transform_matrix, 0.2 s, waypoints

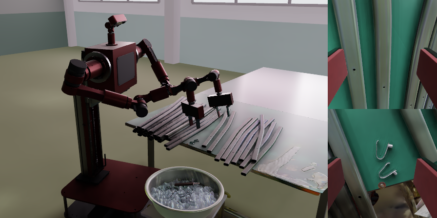R 514 66 109, 14 10 -98, 81 -58 5, 60. L 649 323 102, 27 -2 -96, 96 -10 27, 59. Camera 944 -1676 868, -32 88 -34, 94 34 0
right matrix: 0.566 0.813 0.138 0.514 0.808 -0.580 0.104 0.066 0.164 0.052 -0.985 0.109; gripper: 0.060
left matrix: 0.103 0.959 0.265 0.649 0.995 -0.100 -0.025 0.323 0.003 0.267 -0.964 0.102; gripper: 0.059

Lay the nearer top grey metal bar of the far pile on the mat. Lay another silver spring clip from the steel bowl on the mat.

done
